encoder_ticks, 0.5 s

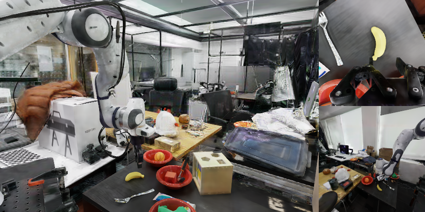R joints 9 55 8 -106 -23 161 52, 561 204 76, 0 1 -100, 30 95 1, 55. Camera 161 -555 557, 56 80 -21, 82 -58 -1
2151,2672,2143,839,1784,3883,2641,55

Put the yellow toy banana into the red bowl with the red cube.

2204,2742,2099,860,1788,3936,2691,60
